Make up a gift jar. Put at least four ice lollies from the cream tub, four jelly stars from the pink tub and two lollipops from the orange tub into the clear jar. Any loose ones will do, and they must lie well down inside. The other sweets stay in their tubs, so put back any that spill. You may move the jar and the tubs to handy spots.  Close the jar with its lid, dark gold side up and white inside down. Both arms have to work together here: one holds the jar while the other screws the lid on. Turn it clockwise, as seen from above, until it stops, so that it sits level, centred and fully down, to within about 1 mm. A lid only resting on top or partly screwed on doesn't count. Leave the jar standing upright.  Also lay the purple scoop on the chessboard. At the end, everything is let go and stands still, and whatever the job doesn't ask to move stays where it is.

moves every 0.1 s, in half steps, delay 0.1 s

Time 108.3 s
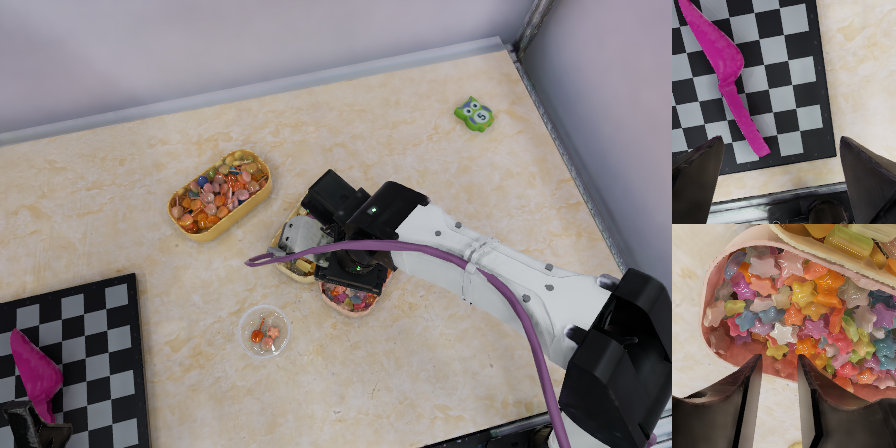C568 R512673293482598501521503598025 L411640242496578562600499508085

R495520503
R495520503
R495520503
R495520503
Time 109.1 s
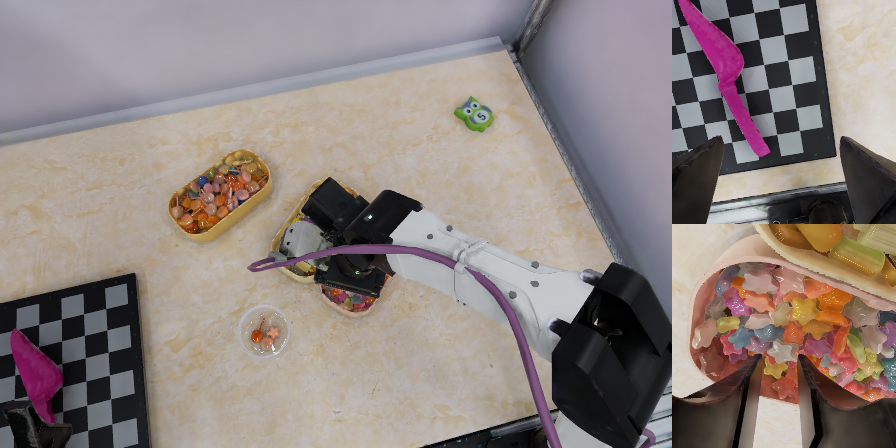C568 R511678293482598501521502598025 L411640242496578562600499508085

R498500501
hold
hold
R500506500
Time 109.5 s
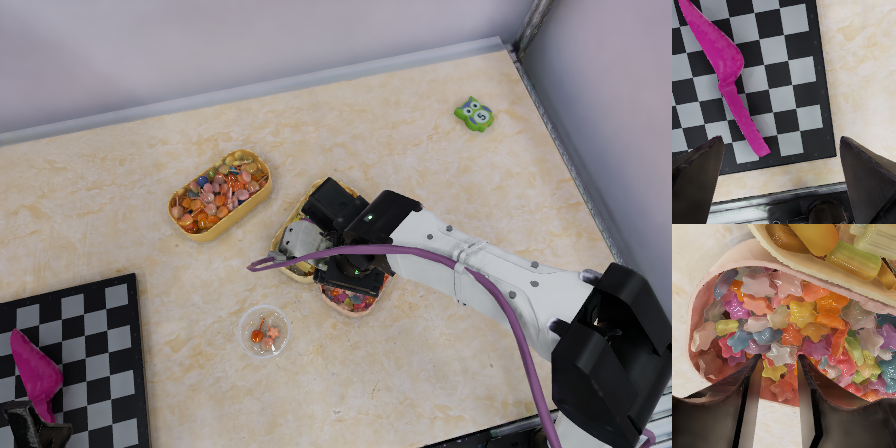C568 R511678294481598502521502598025 L411640242496578562600499508085

R500512500
R500516498
R500518500
R498512500
R498508501
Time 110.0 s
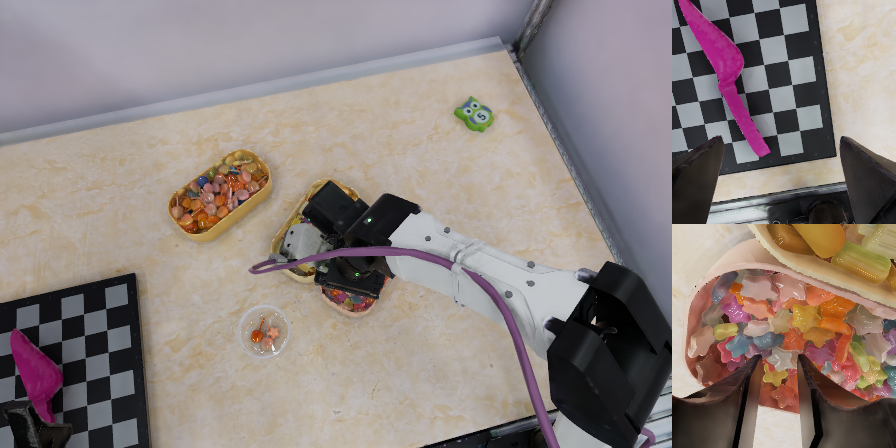C568 R511680293481598502521502598025 L411640242496578562600499508085

R497508503
R497508503
R497508503502500500482
R497506503502500500482
R498506501502500500488
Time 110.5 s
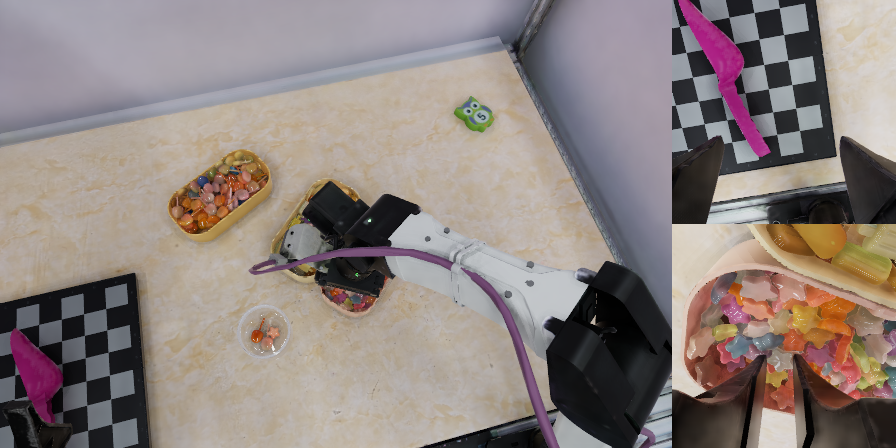C568 R511680293481598502521502598018 L411640242496578562600499508085

R498506501502500500490
R498506501502500500491
R498506501502500500491
R498506501502500500492
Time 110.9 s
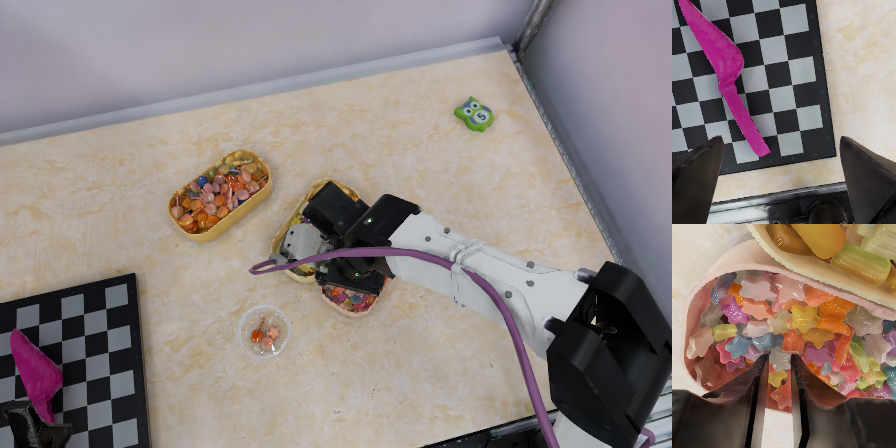C568 R511680293481598502521502598014 L411640242496578562600499508085

R498508500500500500495
R498508500500500500495
R498508500
R498508500
R498508500
R498508500
R498508500
R498506500500500500504
R498504500
R498500500500500500490
